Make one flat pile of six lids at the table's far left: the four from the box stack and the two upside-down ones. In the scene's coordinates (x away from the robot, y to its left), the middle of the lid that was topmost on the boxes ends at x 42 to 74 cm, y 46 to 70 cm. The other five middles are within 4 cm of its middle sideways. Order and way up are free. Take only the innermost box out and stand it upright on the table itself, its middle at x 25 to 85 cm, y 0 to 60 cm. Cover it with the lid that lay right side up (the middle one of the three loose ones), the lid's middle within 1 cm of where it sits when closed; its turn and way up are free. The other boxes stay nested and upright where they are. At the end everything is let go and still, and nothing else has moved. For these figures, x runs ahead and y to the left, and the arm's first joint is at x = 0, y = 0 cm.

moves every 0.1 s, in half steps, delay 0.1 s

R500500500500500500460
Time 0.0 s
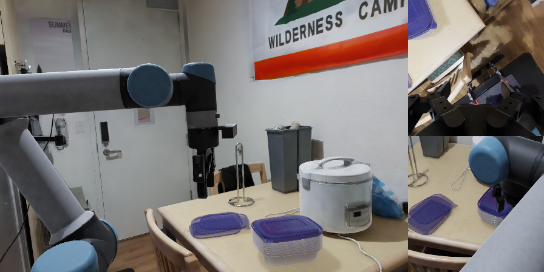C506 R497556415500600499478499402085

R500498500500500500460
R500498500500500500460
R500498500500500500460
R500500500500500500460
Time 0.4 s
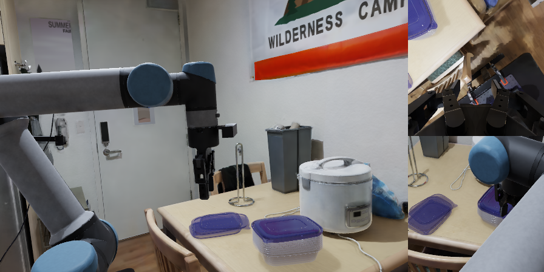C506 R497555415500600499478500402048

R500502500500500500470
R498502501500500500485
R498502501
R497500499
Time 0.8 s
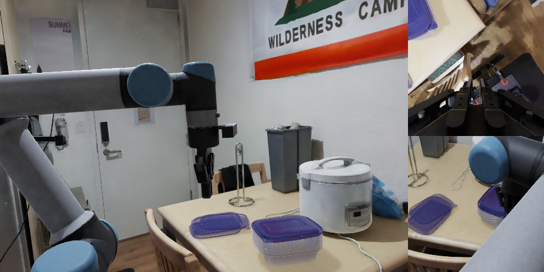C506 R497555415500600500478500402013

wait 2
R505504504500496500500
R517510515496486498500
R534520533491470494500
R548530555486454490500
R559542579484440487500
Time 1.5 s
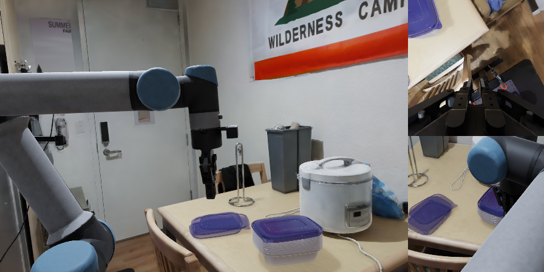C506 R501558419503600497489497401013

R562554605482428483500
R557564635480418480500
R543572661477412479500
R522580684475408476500
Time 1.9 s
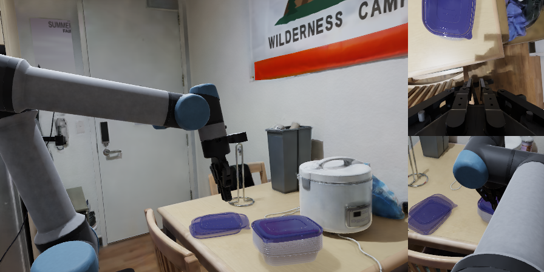C506 R511567439517598490533484407013

R493586698475408473500
R465590705477408472500
R433592701477412472500
R410592691479416471500
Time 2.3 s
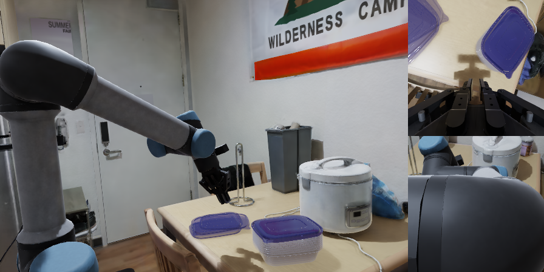C506 R510582474539592492573464442013

R389586671481422472500
R378582647484430475500
R379572618485440477500
R390560591489452479500
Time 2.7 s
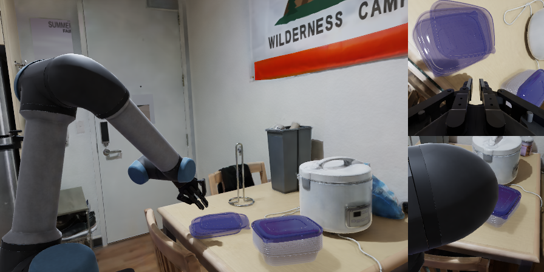C506 R491597504556583505583446485013

R412544563492464484500
R443530537495478492500
R474516515497490495500
R493506504
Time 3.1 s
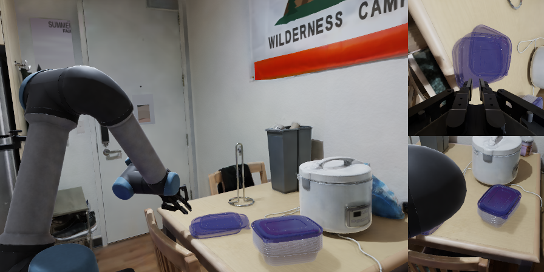C506 R477604515561578513578438505013

hold
hold
hold
R498530516498502501500
R496586545501506502500
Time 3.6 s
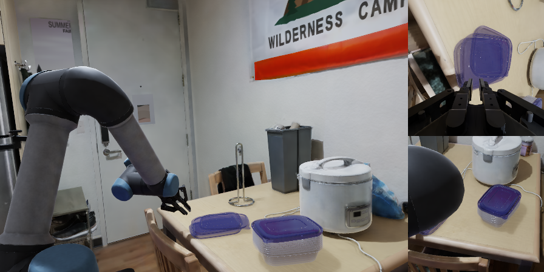C506 R476605515562578513578437505013

R494612557501506502500
R496578538
R498524511
hold
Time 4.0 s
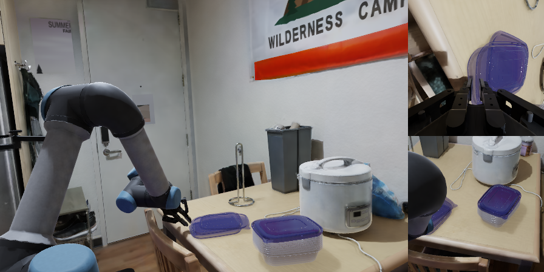C506 R475620522561578512579438503013

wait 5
R507506503
R520522506
R525530505
R518522502
R507510500
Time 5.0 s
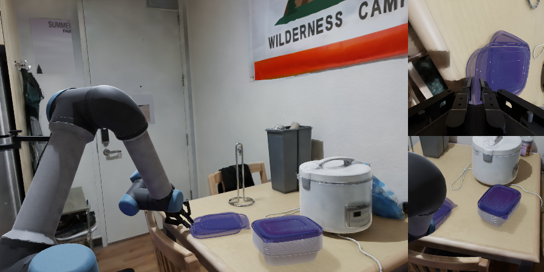C506 R478623523561578512578438503013

R503504501
R503504501
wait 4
R500500500500500500487
R500500500500500500487
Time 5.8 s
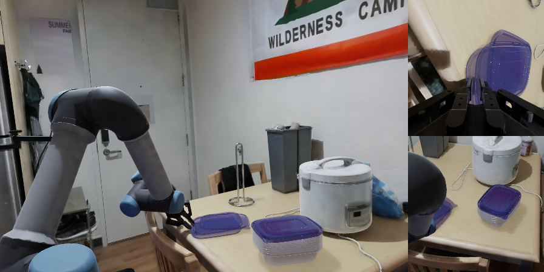C506 R479623523561578512578438503013

R500500500500500500488
hold
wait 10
R508478495
R530422480
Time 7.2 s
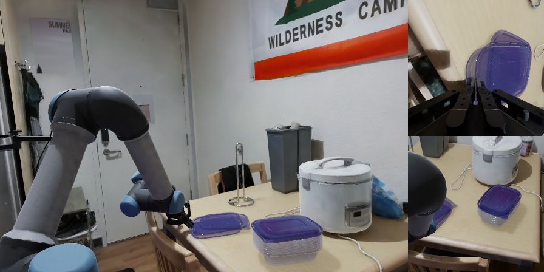C506 R479623523561578512578438503002

R552352456
R562310433
R553318424
R534372439
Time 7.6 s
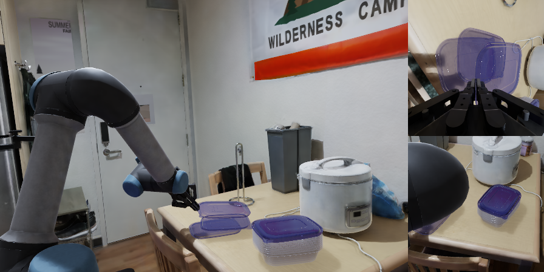C506 R487599515561578512579438503002

R517436467
R502482489
hold
hold
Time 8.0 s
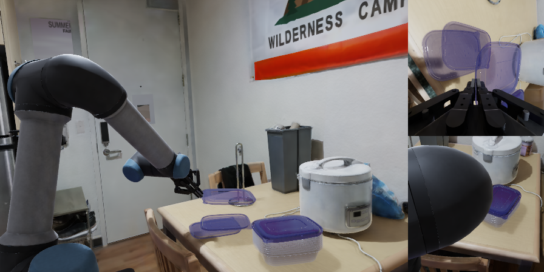C506 R491587509561578512578438503002

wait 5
R513502491
R549508465
R596516428498498501498
R633522389497496499498
R649520359497494495498
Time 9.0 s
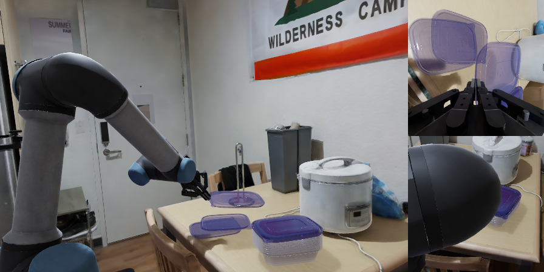C506 R501589501561578512579438504002

R648516339498492489498
R631510331497492488498
R604504341496492486498
R574500368494494487498
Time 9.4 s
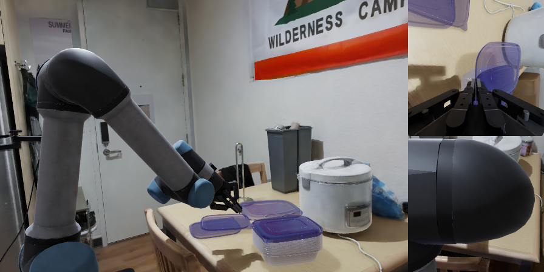C506 R526592473565575514575434508002

R544498414496496491498
R520498461
R506498491
hold
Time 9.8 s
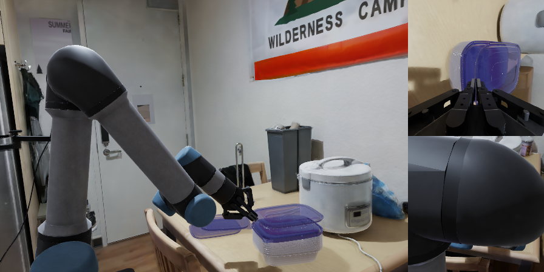C506 R533592459568572514571431511002

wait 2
R502516503
R500544507497500499498
R498558508
R497542507
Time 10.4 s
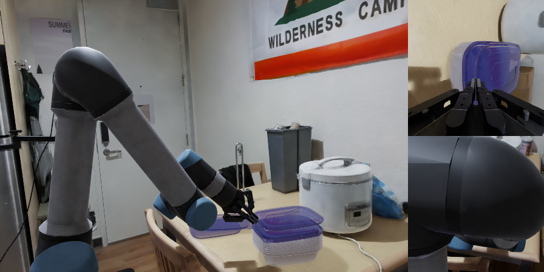C506 R533595459568572513571430512002

R497516502
R498504501
R498504501
hold
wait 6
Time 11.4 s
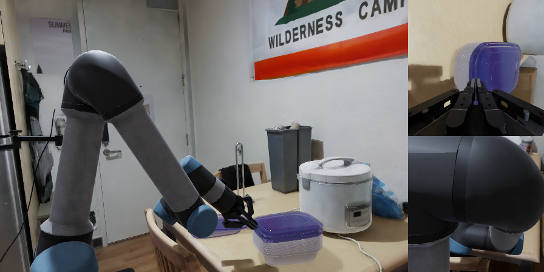C506 R533599460568572513571431512002

R503498501499500498514
R504496499499500498512
R503496501499500498512
hold
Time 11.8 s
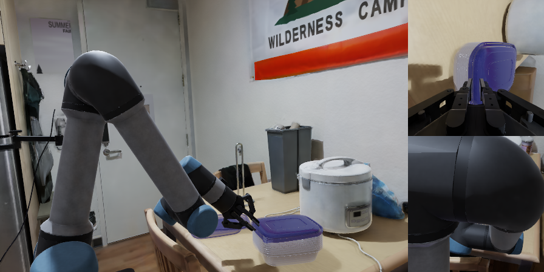C506 R533599460569572512570430513013

R493488500
R486480497
R483478497
R491476497502500499516
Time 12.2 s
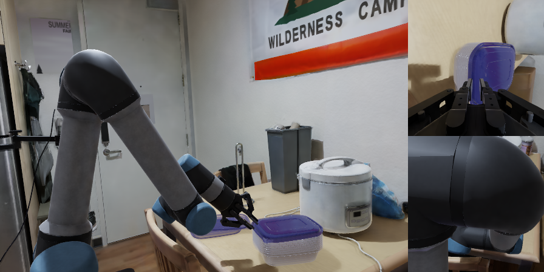C506 R532597460569572512570430513014

R497472499500500500516
R500466500500500500515
R500464500
R499462498
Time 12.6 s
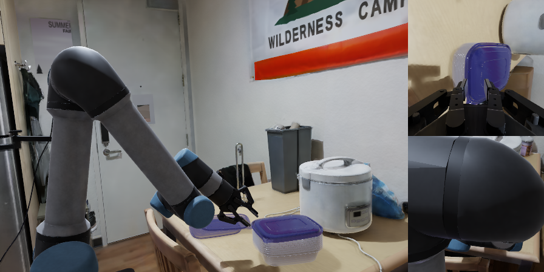C506 R531593460569572512570430513029

R500462500
R502462499
R502474499
R502484499
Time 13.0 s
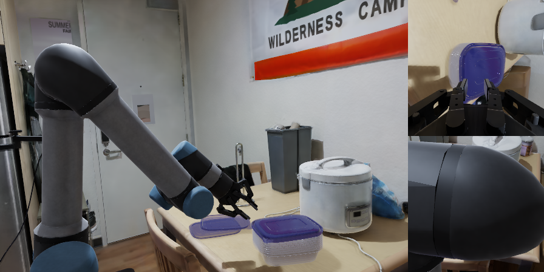C506 R531587460569572512570430513029

R500494500
R500496500
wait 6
R504500502
R510504512501500504500
R521508525501498509500
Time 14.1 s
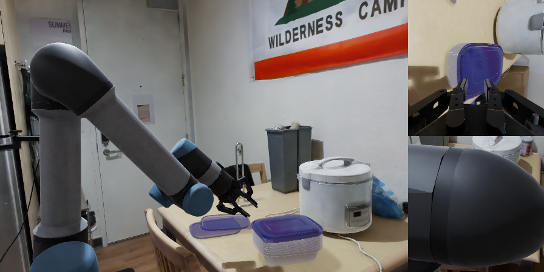C506 R531586460569571512570430513029

R531514540502498513500
R540518553499498517500
R547522565500498522500
R551524574500498526500
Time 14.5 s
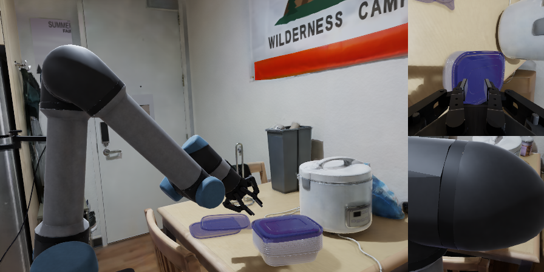C506 R537588467562577513576436513029

R553528580501498528500
R553530588499498532500
R550532591499498534500
R545532595498500537500
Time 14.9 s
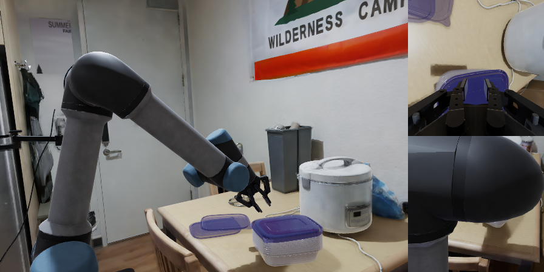C506 R547592481548587514586451514029

R539532596498502537500
R534532595498502537500
R525532593496502538500
R518530589495504539500
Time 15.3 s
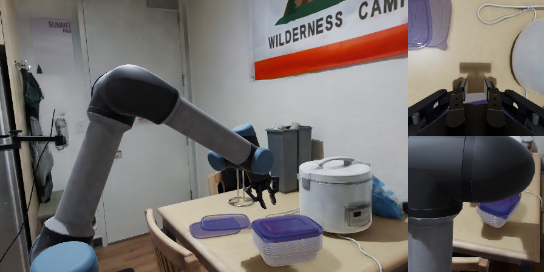C506 R554597498526596513595472514029

R510526584495504539500
R502526580495506539500
R495522573495506539500
R489520567492508536500
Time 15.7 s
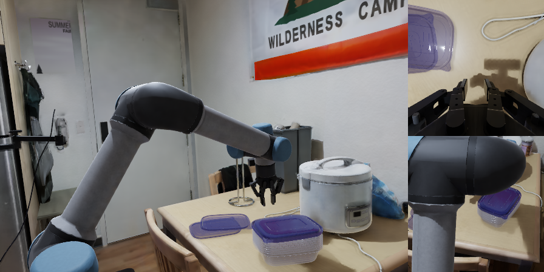C506 R556600512503600509599496511029

R482518560491508534500
R477516553490508533500
R476512547492508532500
R474512541493506529500
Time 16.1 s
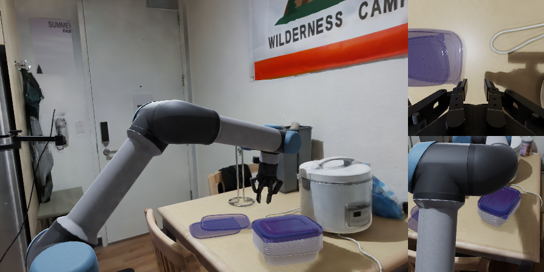C506 R553602522482598504598518506029

R474510534492506524500
R474510526493506522500
R478508521494506516500
R482508516496504512500
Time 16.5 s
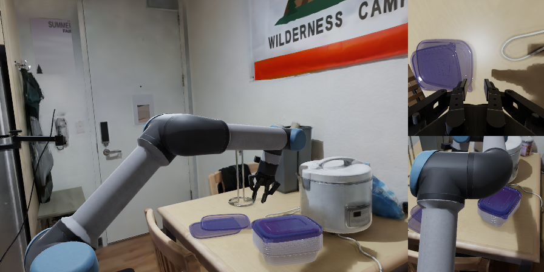C506 R549602527468595501595532500029

R489508512497500507500
R493508507
R496508505
R497508502
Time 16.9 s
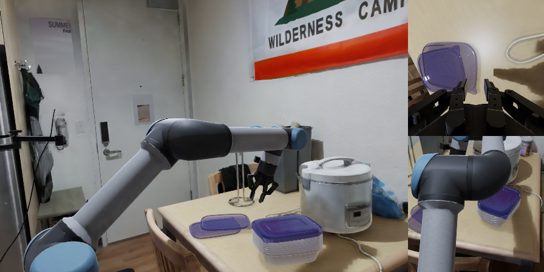C506 R548602529464593500593536499029

R497508502
R497506502
R498504501
hold
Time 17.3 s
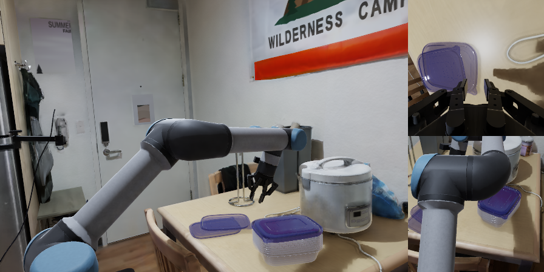C506 R547603529464593500593536499029

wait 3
R492528503
R470584505
R446634502
R444624498
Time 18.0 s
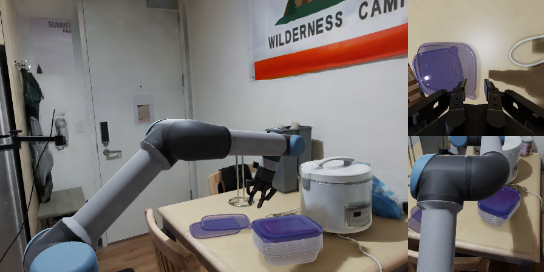C506 R544612530464593500593536499029

R467562498
R491510501
R500490500
R500490500
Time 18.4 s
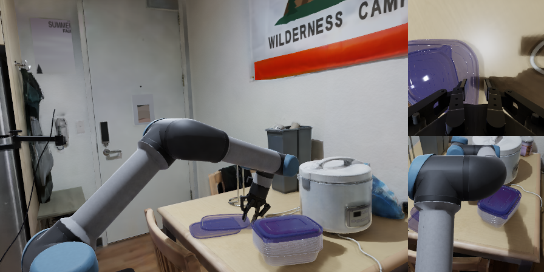C506 R538625529463593500593537499029

R501490502
R501490502
R501492502
R500496500
hold
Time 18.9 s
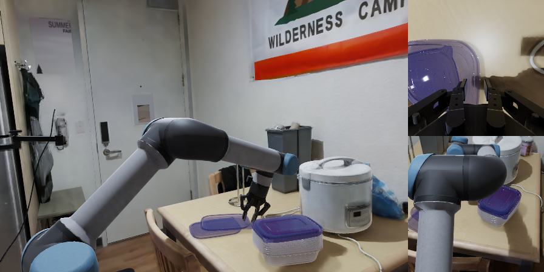C506 R539624529464593500593536499029

hold
hold
R500500500500500500470
R500500500500500500470
R500500500500500500472
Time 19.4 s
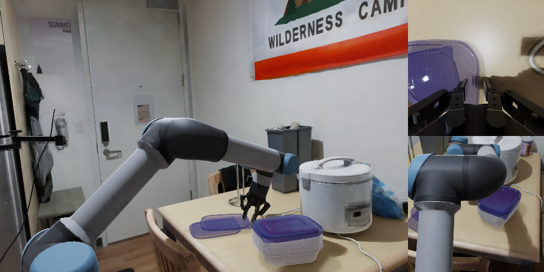C506 R539624529464593500593536499021

R500500500500500500487
R500500500500500500488
R500500500500500500488
R500500500500500500488
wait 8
R503456501
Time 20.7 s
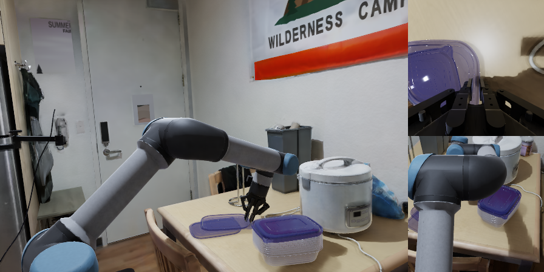C506 R539624529464593500593536499011

R501376502
R500340500
R499392498
R500464500
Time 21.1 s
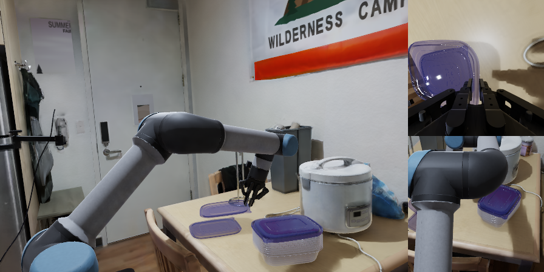C506 R538605529464593500593536499011

hold
hold
hold
hold
